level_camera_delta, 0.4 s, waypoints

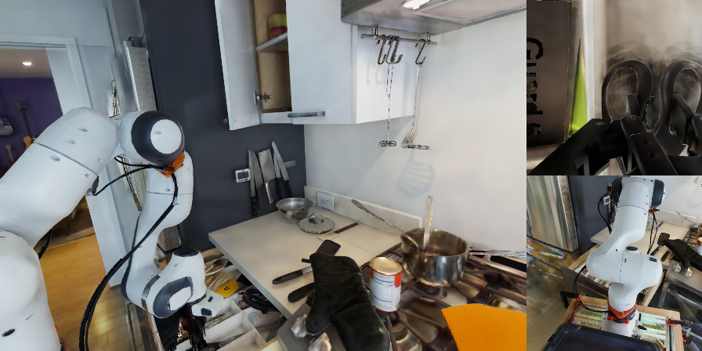R -261 698 626, -6 100 -3, -53 0 85, 30. Camera 566, -2 24 97, 100 9 0

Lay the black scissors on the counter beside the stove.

R502397502500500501470
